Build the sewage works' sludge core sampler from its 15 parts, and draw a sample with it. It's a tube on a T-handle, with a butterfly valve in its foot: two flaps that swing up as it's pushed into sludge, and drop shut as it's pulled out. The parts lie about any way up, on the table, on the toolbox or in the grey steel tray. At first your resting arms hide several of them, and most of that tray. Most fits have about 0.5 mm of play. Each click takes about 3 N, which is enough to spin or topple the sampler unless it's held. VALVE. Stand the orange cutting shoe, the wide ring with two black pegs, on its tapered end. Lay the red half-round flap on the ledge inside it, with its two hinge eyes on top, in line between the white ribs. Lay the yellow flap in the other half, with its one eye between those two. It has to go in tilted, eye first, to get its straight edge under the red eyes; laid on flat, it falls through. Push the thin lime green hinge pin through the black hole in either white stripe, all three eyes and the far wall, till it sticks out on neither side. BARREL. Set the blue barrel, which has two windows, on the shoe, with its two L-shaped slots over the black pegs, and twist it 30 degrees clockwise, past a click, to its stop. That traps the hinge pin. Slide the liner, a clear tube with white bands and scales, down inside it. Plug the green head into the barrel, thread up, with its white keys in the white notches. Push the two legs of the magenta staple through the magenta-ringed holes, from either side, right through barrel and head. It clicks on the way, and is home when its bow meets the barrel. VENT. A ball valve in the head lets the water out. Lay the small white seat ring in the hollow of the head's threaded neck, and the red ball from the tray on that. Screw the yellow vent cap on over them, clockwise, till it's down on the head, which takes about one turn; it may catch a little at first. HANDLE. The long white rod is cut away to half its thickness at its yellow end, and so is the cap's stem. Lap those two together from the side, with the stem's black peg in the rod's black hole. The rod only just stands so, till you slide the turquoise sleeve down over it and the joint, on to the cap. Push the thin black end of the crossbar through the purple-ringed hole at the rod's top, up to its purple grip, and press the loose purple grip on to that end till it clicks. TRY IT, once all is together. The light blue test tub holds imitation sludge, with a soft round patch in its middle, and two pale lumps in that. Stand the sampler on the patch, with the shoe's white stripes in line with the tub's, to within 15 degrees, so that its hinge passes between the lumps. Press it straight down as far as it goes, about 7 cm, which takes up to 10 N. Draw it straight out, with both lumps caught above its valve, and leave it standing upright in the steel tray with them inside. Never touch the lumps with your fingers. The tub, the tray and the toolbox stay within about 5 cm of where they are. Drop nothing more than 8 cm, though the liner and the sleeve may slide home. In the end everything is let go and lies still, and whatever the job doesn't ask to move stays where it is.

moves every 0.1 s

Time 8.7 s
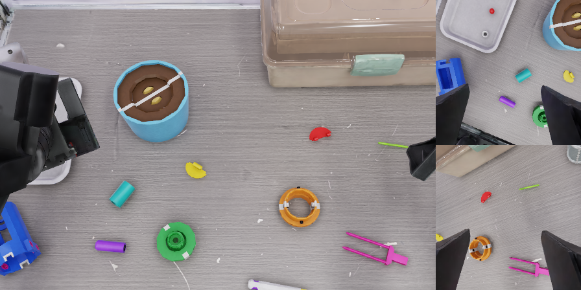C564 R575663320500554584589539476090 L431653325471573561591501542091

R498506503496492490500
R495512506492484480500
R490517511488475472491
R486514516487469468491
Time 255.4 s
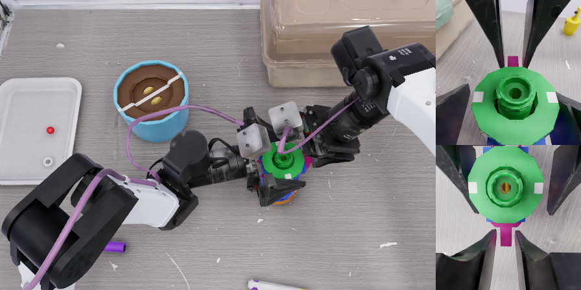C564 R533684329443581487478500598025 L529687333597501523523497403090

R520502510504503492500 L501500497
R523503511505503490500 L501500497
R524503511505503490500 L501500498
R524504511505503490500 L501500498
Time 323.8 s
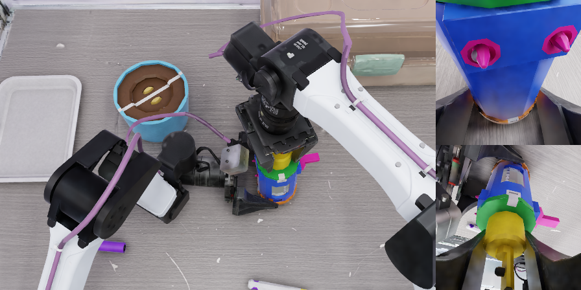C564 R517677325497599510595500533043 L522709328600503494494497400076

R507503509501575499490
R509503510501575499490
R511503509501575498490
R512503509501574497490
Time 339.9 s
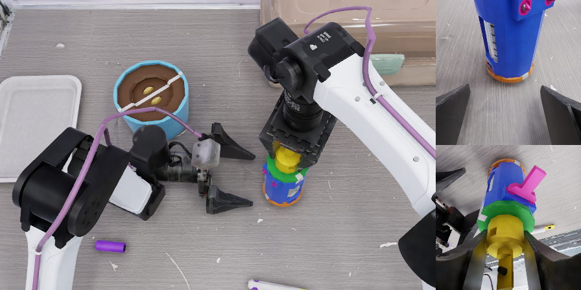C564 R521677327507599508589498454043 L510706329600504496496497400089

R494500501
R494500501
R494499501
R494500501
R494500501
R494500501
R494500501
R494500501
R497500500501500500490
R500500500500500499490
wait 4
R499500501501500500524
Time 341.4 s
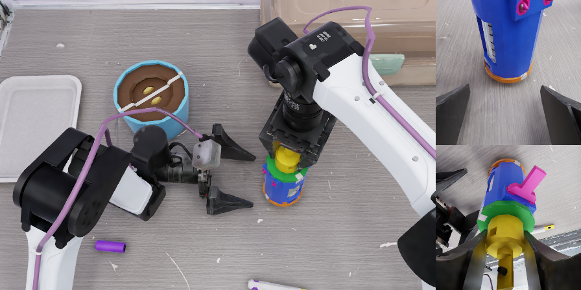C564 R521677327507599507589497455044 L511706329600504496496497400089

R499500500501500500524
R499500500501500500520
R499495499
R499496499
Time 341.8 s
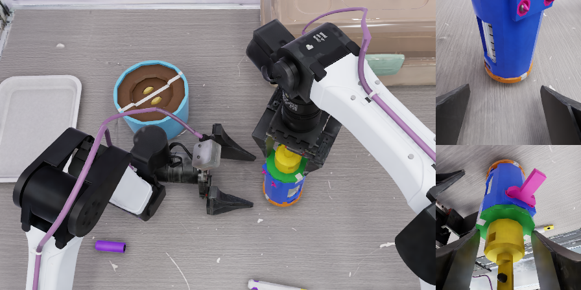C564 R521679327508599507589496455065 L511706329600504496496497400089

R500496500
R500496499
R500496499
R500496499
R500496499
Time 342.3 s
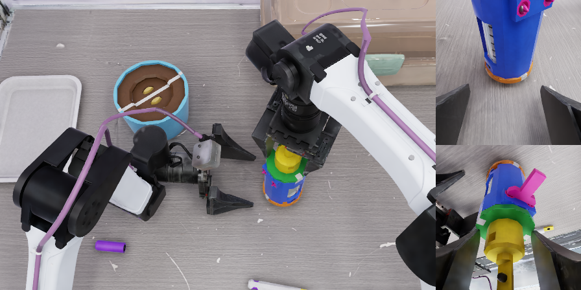C564 R521679327508599507589496455065 L511706329600504496496498400089

R500496500
R497484501507498508500
R495471504514495515500
R499460499517492517500
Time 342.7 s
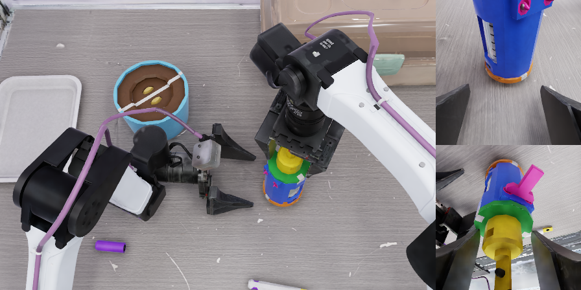C564 R522677326505599512590500456065 L511706329600504496496498400089

R501451496518490519500
R499458485511481512494
R496472475503473504494
R488484468498463497488
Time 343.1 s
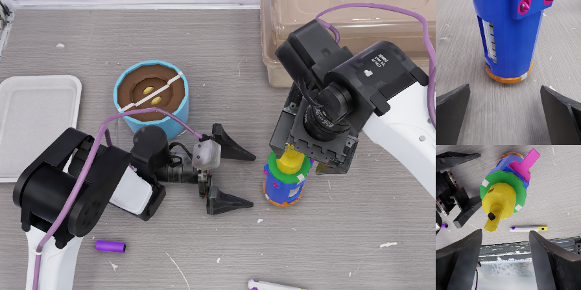C564 R523665320494597525595513472059 L511706329600504496496498400089

R483489460496456494492
R480490460497453495489
R481494464498452496493
R485504467498453496491
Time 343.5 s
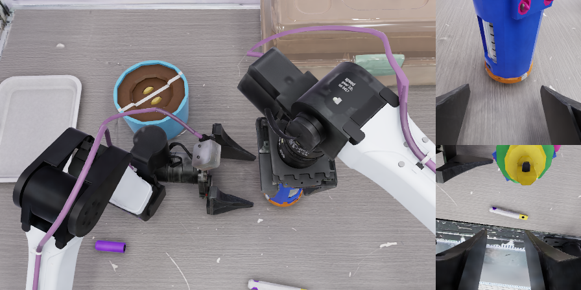C564 R518663307492598519599505516047 L511706329600504496496498400089

R486511469498452497495
R489523469498452496500 L494493501498499501485
R489530470499452498500 L489486502496497502485
R490534472500452500500 L484474505496495501471
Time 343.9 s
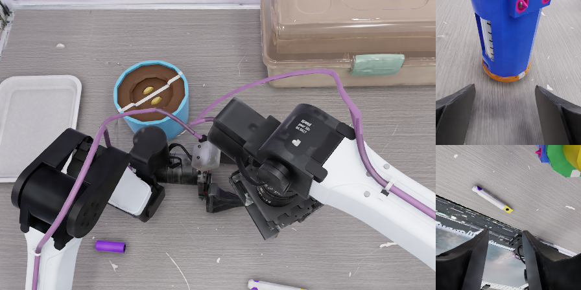C564 R517673295496599511581497558043 L510705328600505496496495400073

R490536474500453502500 L482461508497493501481
R489538476499453502500 L480444516500487496470
R488539476499453503500 L480435519500483494482
R487540476498454503500 L488429513499480487486
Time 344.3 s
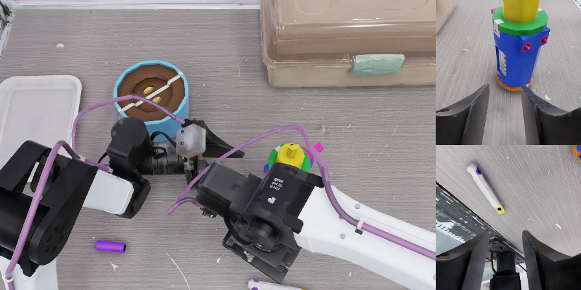C564 R519687285499600506548495588043 L505690332600501507507497400040

R486540474497455503500 L496422509499479481500
R490538478496467503500 L510435490499488484500
R494538481495477501500 L522449476498496490500
R495525490496488502500 L532463475500502494500
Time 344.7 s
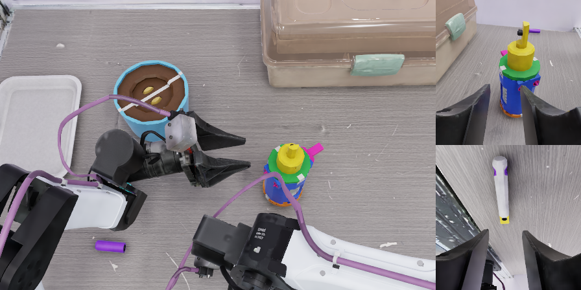C564 R521699278502600503517496599043 L508672329598489517517497401039

R491514496496494503500 L534473485501503496500
R488506499497497504500 L521488499
R489504499497498504500 L511494508
R491503498496499503500 L504497510498497500500
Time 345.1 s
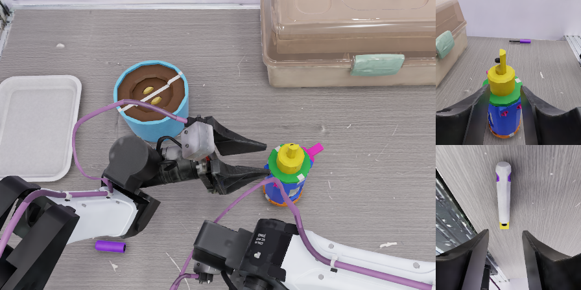C564 R520701278500600504514496599043 L514668325598486514514498401039

R493503497496499502500 L503499508498498500500
R494503497496499501500 L503499506
R495502499497500501500 L502500503
R496500500
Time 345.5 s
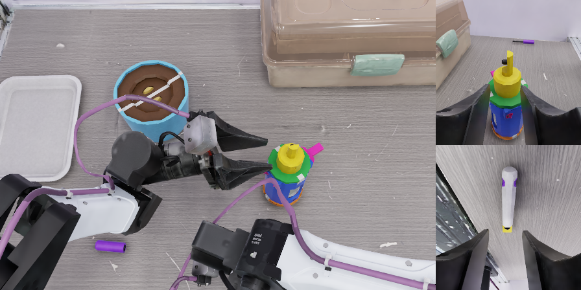C564 R520702277500600501513499599043 L515668327598487516516497401039

R496498501
R497497502
R497497503
R498497503
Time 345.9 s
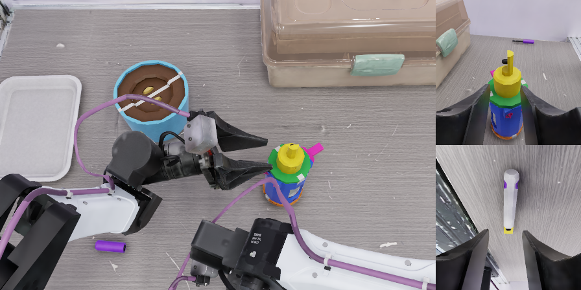C564 R519702277499600500513500599043 L515668327598487516516496401039

R499498502
R500498501
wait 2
R498506502501501501500
R495513504501501502500
R495519504
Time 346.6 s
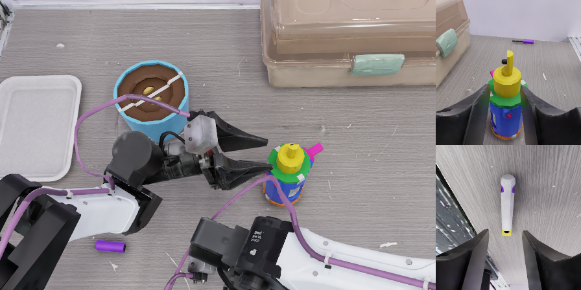C564 R517702278496600501513499599043 L515668327598487516516496401039

R499524503501502500500
R505527500500502497500
R508526498499501496500
R509523498499501496500
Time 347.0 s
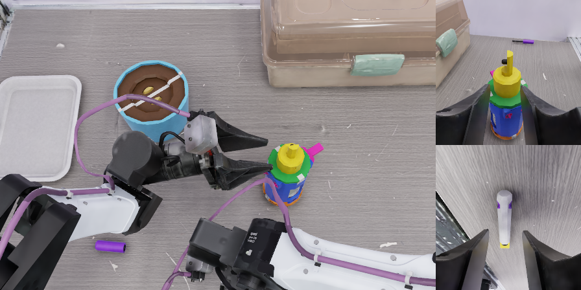C564 R516707279495600501514499599043 L515668327598487516516496401039

R510521498499501496500
R510517497499501496500
R510513497499501496500
R509510497499501496500
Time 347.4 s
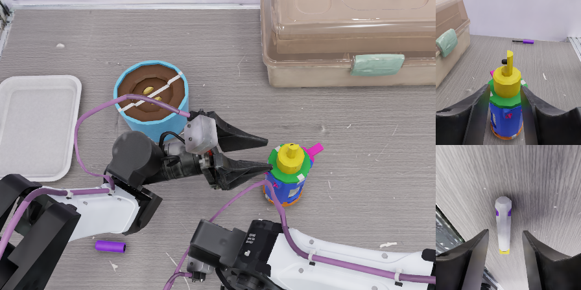C564 R516710279496600501514499599043 L515668327598487516516496401039

R509509497499501497500
R510509497499501496500
R510509497499501496500
R509508497499501496500
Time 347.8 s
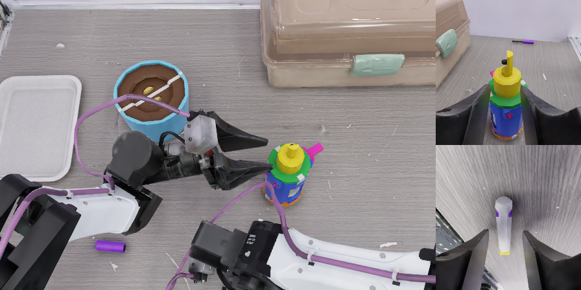C564 R517711278498600500514500599043 L515668327598487516516497401039

R506505498
R503502499
hold
R500499500501500500463
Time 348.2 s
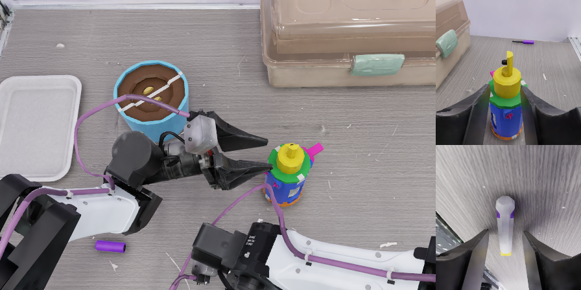C564 R518712278499600500515500599038 L515668327598486516516497401039

R500499500501500500463
R500499500500500501475
R500499500500500501492
R500499500500500500492
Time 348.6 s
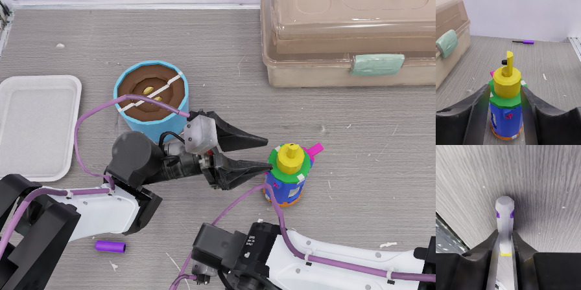C564 R518712278499600500515500599016 L515668327598486516516497401039

R500499500500500500492
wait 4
R504486500501500499490
R509473501502500497490
R505454510511502503490
R499437520520503511490
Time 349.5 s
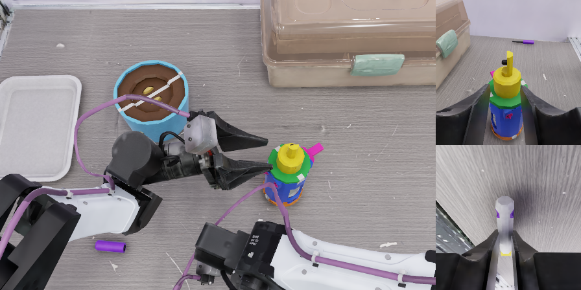C564 R521707278501600502516497599016 L515668327598486516516497401039

R492427529531505522490
R490425533537506529490
R494431532537509531490
R500438531536512530490
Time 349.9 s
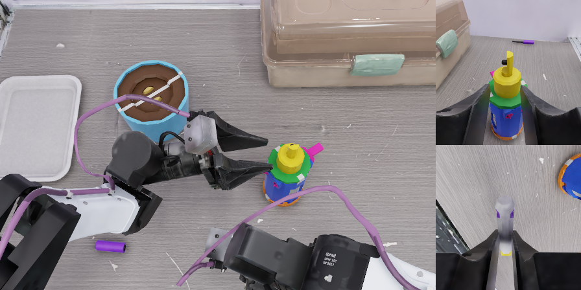C564 R521687285475591534526472593016 L515668327598486516516497401039

R499441533533516531490
R496439534532518534490
R494437536531521537490
R494434537530523539490
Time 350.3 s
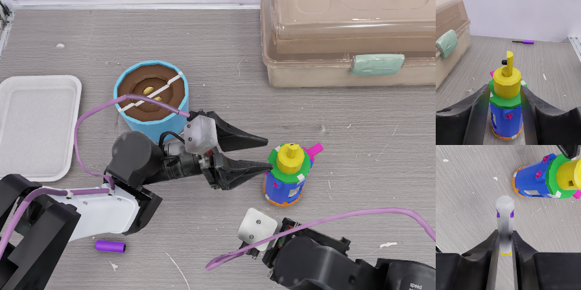C564 R523673292460567562548458577016 L515668327598486516516497401039

R494433537529525541490
R495432538527526542490
R496432538526528543490
R498432538524529544490
